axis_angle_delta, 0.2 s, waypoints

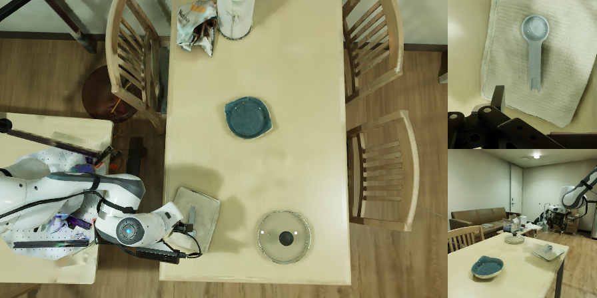R 483 -77 176, 20 -4 -98, -98 2 -20, 88. Camera 652 36 1350, -2 14 -99, 100 6 -1

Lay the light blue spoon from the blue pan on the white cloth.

position: 0.4 0.3 0.1; rotation: 0.86 0.07 0.51 0.9
